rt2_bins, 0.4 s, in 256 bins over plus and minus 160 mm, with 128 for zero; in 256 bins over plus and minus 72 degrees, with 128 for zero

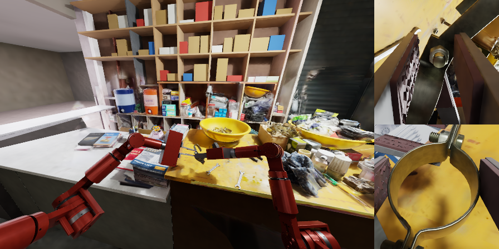R 612 -70 93, 54 70 -46, 58 -71 -40, 50. L 645 -33 88, 31 -85 -43, 54 -21 81, 20. Base. Camera 97 -1 458, 94 0 -35, 0 -100 0

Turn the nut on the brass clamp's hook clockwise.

0 128 129 131 128 128 128 229 129 128 128 128 128 128 255 128 128 128
